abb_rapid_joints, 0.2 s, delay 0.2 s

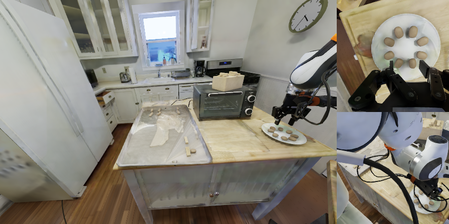R joints -36 1 -10 -154 -4 154 9, 283 -285 67, -2 0 -100, 77 64 -1, 59. Camera 298 483 428, 71 -53 -47, -63 -78 -7
MoveAbsJ [-35.7,1.2,-9.9,-154.4,-3.8,154.5,8.8], vmax, fine, tool0;
g_MoveTo 58.8;

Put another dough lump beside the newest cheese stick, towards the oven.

MoveAbsJ [-36.9,3.9,-10.5,-151.9,-1.3,155.5,4.2], vmax, fine, tool0;
g_MoveTo 59.1;
